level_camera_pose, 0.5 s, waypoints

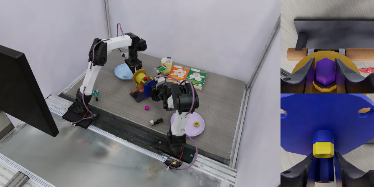R 75 905 960, -54 25 80, 83 0 55, 23. L -28 874 1117, 0 100 0, 84 0 55, 24. Camera 1006, 0 69 73, 100 0 0
R519726490446525580583500555023 L493719529500600500584500555024

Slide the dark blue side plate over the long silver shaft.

R518726491447525581583500555000 L493719529499600500584500555000
